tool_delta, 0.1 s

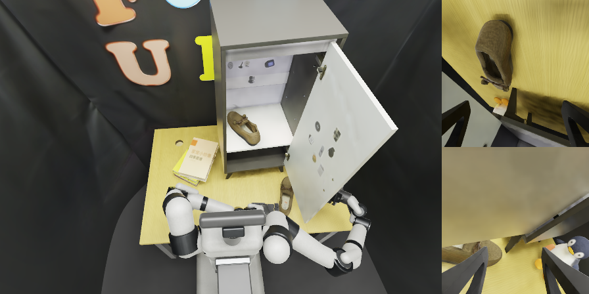R 462 1093 488, -78 26 57, 31 -64 71, 53. L 216 1195 420, 45 80 41, -90 40 19, 89. Camera 1364, -2 83 56, 100 3 0

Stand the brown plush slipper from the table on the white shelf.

R500500500500500500501 L502466499502503503501
